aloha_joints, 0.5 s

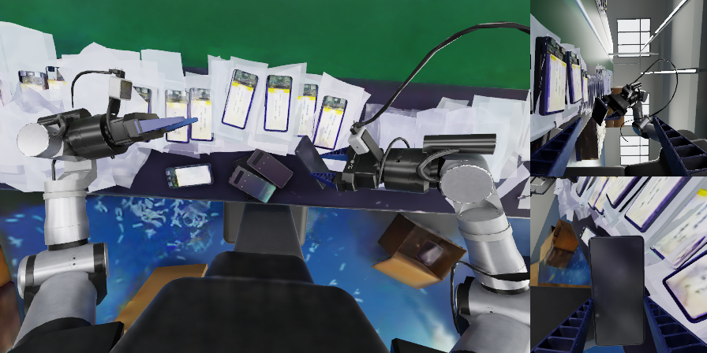R joints -3 -55 17 -110 -101 70 -119, 210 -132 140, -6 81 -58, 62 -43 -66, 63. L joints -2 35 4 -77 128 84 106, 306 170 217, 30 -95 -1, 0 -1 100, 90. Camera 311 2 716, -23 -1 -97, 6 -100 -1
[-0.035, 0.619, 0.066, -1.343, 2.230, 1.473, 1.856, 0.87, -0.052, -0.953, 0.290, -1.916, -1.755, 1.230, -2.077, 0.61]

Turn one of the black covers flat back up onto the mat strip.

[-0.036, 0.621, 0.067, -1.342, 2.230, 1.473, 1.856, 0.87, 0.080, -1.085, 0.407, -2.248, -1.203, 1.172, -2.096, 0.50]
